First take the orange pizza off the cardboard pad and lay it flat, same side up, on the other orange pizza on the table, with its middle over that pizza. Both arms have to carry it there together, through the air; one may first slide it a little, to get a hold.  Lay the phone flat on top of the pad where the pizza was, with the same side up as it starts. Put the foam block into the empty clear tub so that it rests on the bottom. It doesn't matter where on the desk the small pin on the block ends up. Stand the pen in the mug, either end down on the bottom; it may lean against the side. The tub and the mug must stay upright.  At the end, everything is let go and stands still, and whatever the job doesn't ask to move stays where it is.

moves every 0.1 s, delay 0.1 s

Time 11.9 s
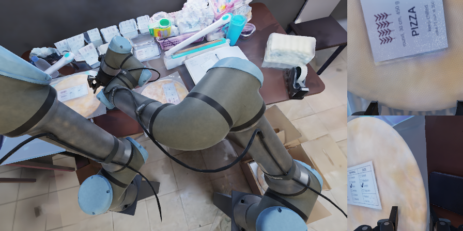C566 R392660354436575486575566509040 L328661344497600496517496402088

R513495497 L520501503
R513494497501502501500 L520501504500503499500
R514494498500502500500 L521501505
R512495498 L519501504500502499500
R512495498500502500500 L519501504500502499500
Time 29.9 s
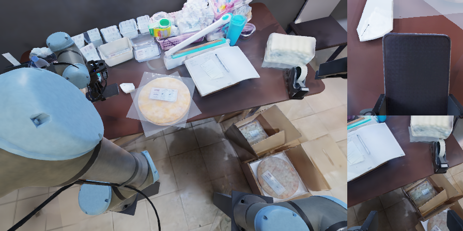C566 R593587310508588547599500484088 L390664354497600497537498407075

L349497473498486501490
L366498462499488501490
L408500467499491500490
L458501482499496500490
L490501496
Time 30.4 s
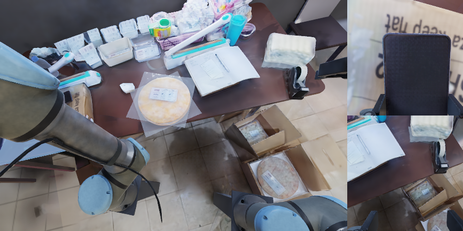C566 R593587310508588547599500484088 L335662342496600494553497415075

hold
hold
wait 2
L500505500
L500509500
L500514500
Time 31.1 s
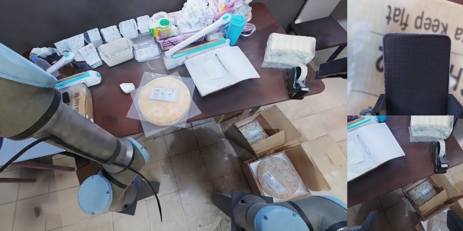C566 R593587310508588547599500484088 L334663341496600493553496415075

L500515500
L500513499
L501510499
L501507499
L500506500
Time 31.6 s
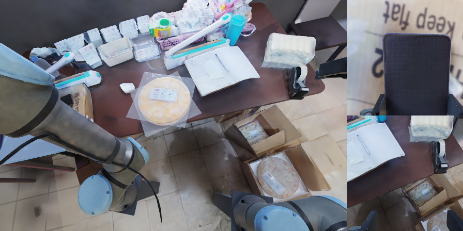C566 R593587310508588547599500484088 L334669341496600494553496415075

L500503500500500500514
L500502500500500500513
L500500500500500500513
L500500500500500500507
hold
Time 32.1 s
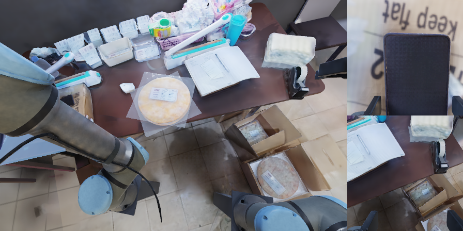C566 R593587310508588547599500484088 L334670341496600493553496415088

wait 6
L500496500
L500491500
L500483500
L499479500
L516471508501507501500
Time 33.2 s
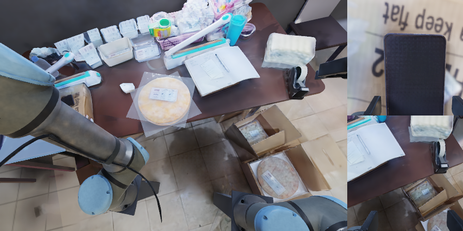C566 R593587310508588547599500484088 L334666341497600493553496415088

L532465516501515502500
L528473515501513502500
L511489506501506501500
hold
hold
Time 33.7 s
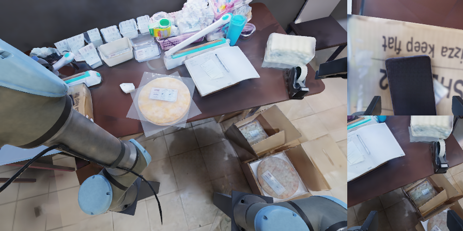C566 R593587310508588547599500484088 L342657345494600495542498409088

hold
hold
L503501504500503500500
L514506515500511500500
L531514530501522501500
L549523543501533501500
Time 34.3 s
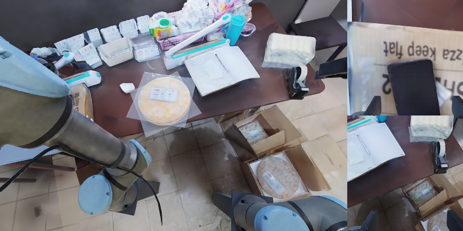C566 R593587310508588547599500484088 L345658349493600496534498406088

L565528550502542502500
L578531553501548502500
L589532550502551503500
L594533544502551503500
L595531535502550503500
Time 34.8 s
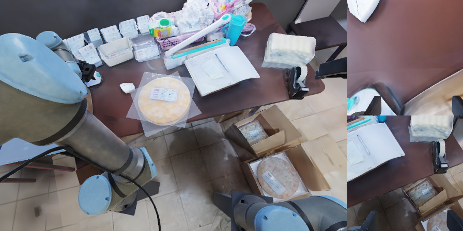C566 R593587310508588547599500484088 L377670372490599505465501406088

L590528527502546503500
L580523518501540503500
L563518510501531503500
L540512505501519502500
L518507501501508501500
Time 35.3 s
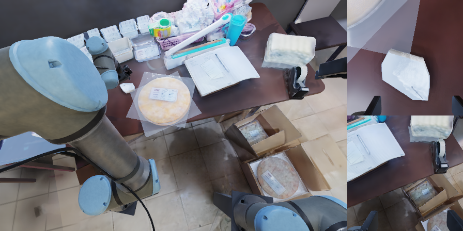C566 R593587310508588547599500484088 L413680382491599514416500446088

L505503500
hold
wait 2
L501504498
L501507497499502500500
L501511495
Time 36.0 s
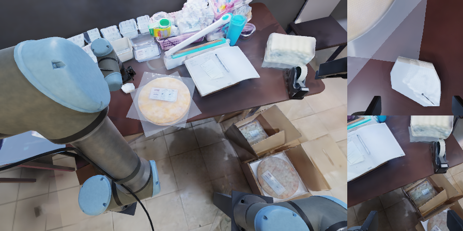C566 R593587310508588547599500484088 L416682382491598515413500450088

L501514495500503500500
L501516496
L500516498
L500513500
L500510500
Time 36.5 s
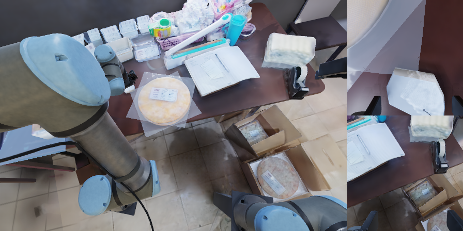C566 R593587310508588547599500484088 L416688381491598515412500453088

L500507500
L500505499
L500503500500500500460
L500501500500500500460
L500501500500500500460
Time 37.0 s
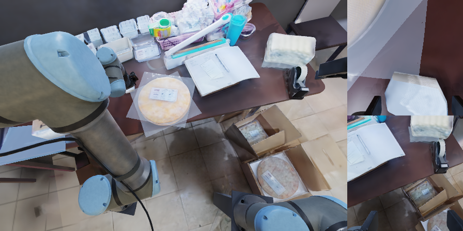C566 R593587310508588547599500484088 L416690381492598515412500453080

L500500500500500500475
L500500500500500500483
L500500500500500500483
L500500500500500500483
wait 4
L500496500
L500491500
L500482500
L499476501
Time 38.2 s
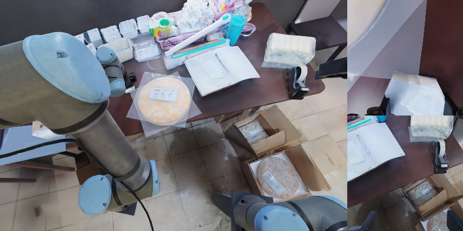C566 R593587310508588547599500484088 L416689380492599515412500453064

L499467502508500502490
L499463503515500504490
L499474502513500503490
L499489501505500501490
hold
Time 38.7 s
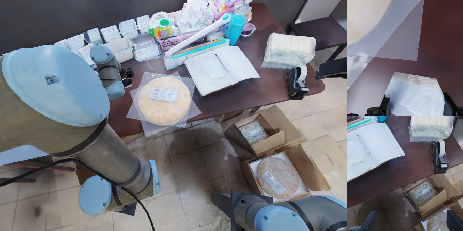C566 R593587310508588547599500484088 L416677381488595528412503453064

hold
hold
hold
L499498504
L499496514
L498493529501500501490
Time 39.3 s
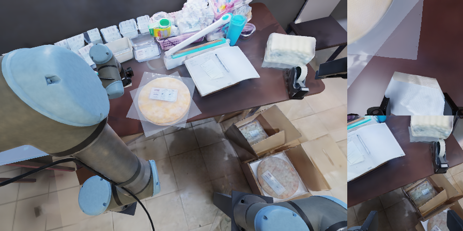C566 R593587310508588547599500484088 L416676382488595528412503453064

L499492543
L499490555
L500489564501500500490
L502488571
L505488575502500500490
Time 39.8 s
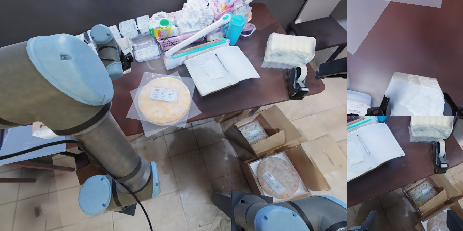C566 R593587310508588547599500484088 L414671405487595529412503453064

L508488577
L510489576502501501490
L513490573
L515492567502500501490
L517493560
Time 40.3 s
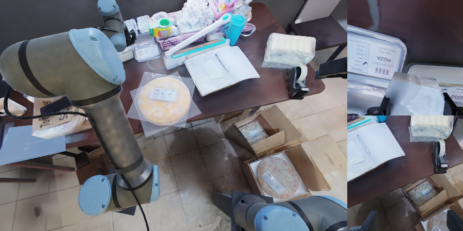C566 R593587310508588547599500484088 L418665440487594532411503454064

L517495553
L517496545501500500490
L515498535
L512500524
L508501515
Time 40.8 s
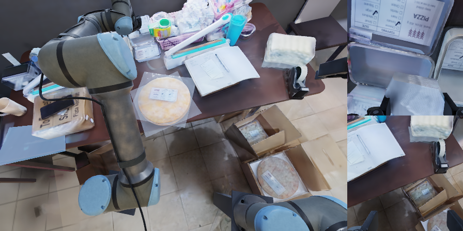C566 R593587310508588547599500484088 L424662462486593534412504453064

L504502506
L502502501
L501502499
L501502499
L501502500
L501502500
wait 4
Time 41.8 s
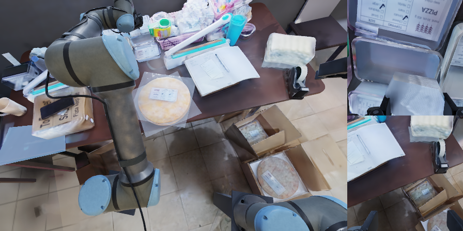C566 R593587310508588547599500484088 L426662465486593534412504453064

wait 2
L501502501
L502505502
L504510504
L505512505
L505513506
L505513505
L505513506
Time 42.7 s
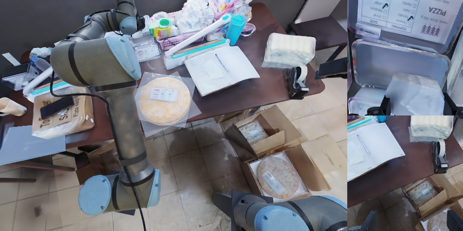C566 R593587310508588547599500484088 L427667467486593534412504453064

L506514506
L505513506
L505514505
L503514504
L502515503
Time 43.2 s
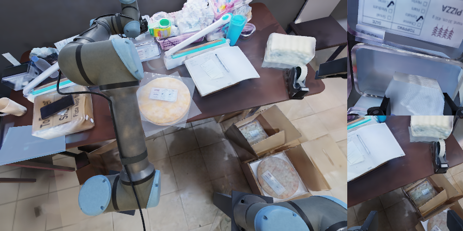C566 R593587310508588547599500484088 L430673469486593534412504453064

L501515501
L501515500
L500516499
L500517500
L500517500
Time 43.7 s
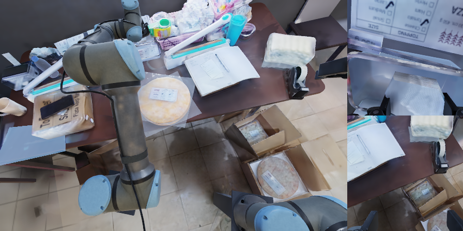C566 R593587310508588547599500484088 L430680470486593534412504453064

L500517500
L500513499
L500511499
L500507500
L500505500
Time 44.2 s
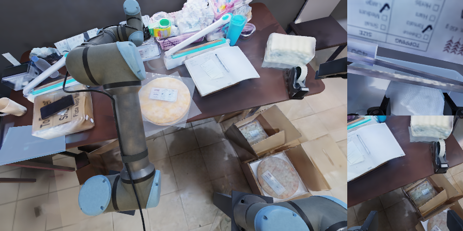C566 R593587310508588547599500484088 L430686470486593534412504453064

L500502500500499500514
L500501500501499500513
L500501500501500500513
L500501500500500500507
hold
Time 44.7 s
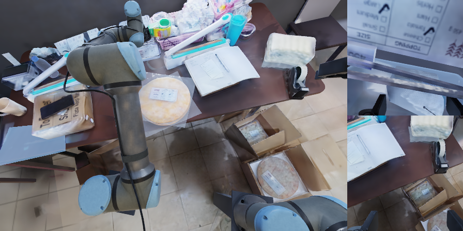C566 R593587310508588547599500484088 L430687470486593534412504453077

hold
hold
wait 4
L500495500
L500491500
L500473500
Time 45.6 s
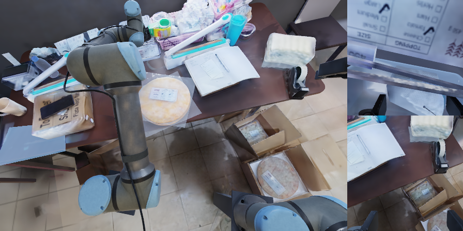C566 R593587310508588547599500484088 L430687469486593534412504453077

L499455501
L499441501500507504460
L499440501498513508460
L500437501497518511460
L501437501497517511463
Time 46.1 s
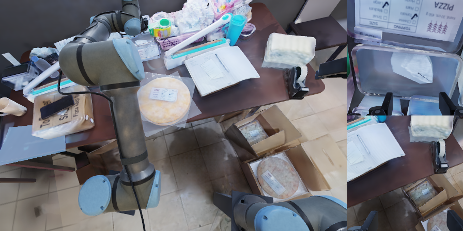C566 R593587310508588547599500484088 L430668469484593533408497462054

L500437501497518511478
L500437501497517511488
L500438500496518511500
L501438500497517511500
L500459500498511507500
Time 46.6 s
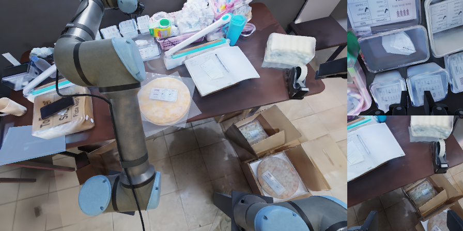C566 R593587310508588547599500484088 L430641470477592533403479490024

L500480500500504502500
L500496500
L500497500
L499496500
L499496500
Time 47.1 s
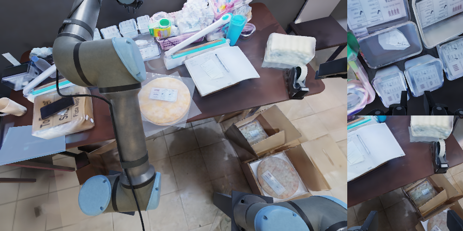C566 R593587310508588547599500484088 L430634470476591533403476497024

L499496500
L499497500
L499498500
hold
hold
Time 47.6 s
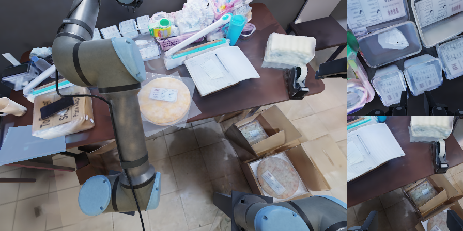C566 R593587310508588547599500484088 L430633470476591533403476496024

hold
L502500500500501501500
L508500499499504502500
L518501497498508504500
L529502494497512506500
L537503492497516509500
L545503489496520510500
L552503486495523512500
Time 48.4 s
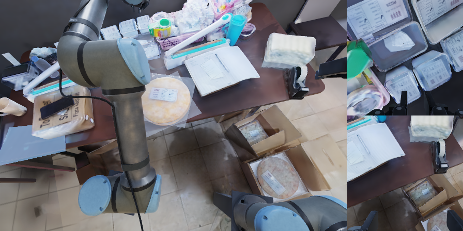C566 R593587310508588547599500484088 L441634468473590534407467513024

L558502483495525513500
L563503481495528515500
L567503477494530517500
L570502473493532518500
L572502469493533519500
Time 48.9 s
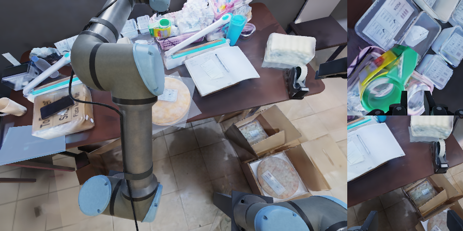C566 R593587310508588547599500484088 L468635460469587539431451553024

L573501465493535520500
L573502461493535521500
L572500458493535522500
L571500455493535522500
L569500452493535523500
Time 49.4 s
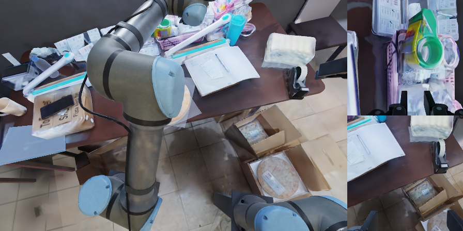C566 R593587310508588547599500484088 L501635443465581548488446583024

L566500450493534523500
L562500449494532523500
L558499449494531522500
L553499449495530522500
L549498450495528521500
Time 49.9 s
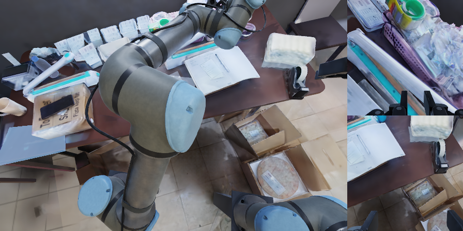C566 R593587310508588547599500484088 L531634421465573558549462578024

L544498451496526520500
L539498454496524519500
L534499457497522518500
L529499462498518516500
L524499467498515513500
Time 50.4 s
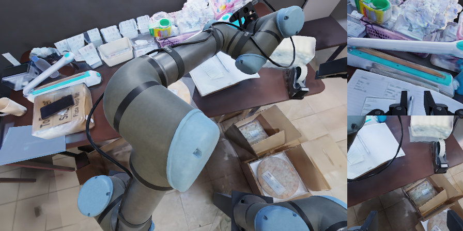C566 R593587310508588547599500484088 L549633400468567567584487553024

L518499473498512510500
L513500480499509508500
L508500488500506505500
L504501494500503502500
L501502498
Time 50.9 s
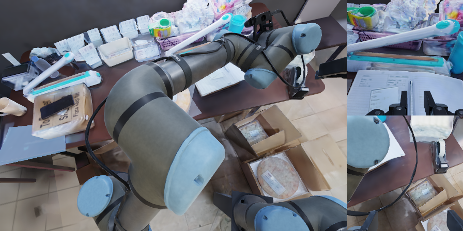C566 R593587310508588547599500484088 L556632391470564571592500539024

L501501499
hold
hold
L502520500
L503560500
L501597498
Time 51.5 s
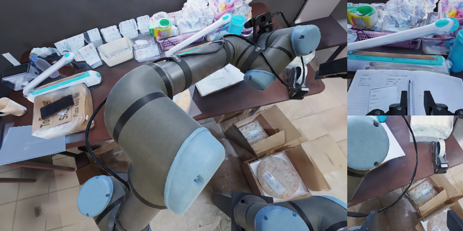C566 R593587310508588547599500484088 L557636391471564571592499539024

L498591496
L497550497
L499515499
L500503500
L500503500
